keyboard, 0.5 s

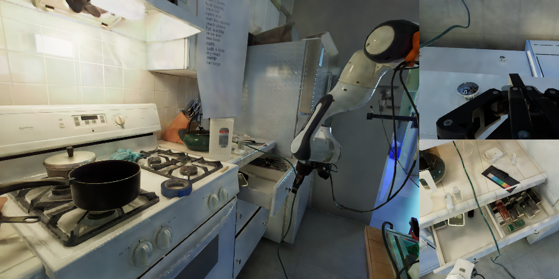R 436 429 912, -10 97 21, -55 13 -83, 0. Camera 328, 1 21 98, 100 -5 0

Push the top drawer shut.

> a17 f14 w12
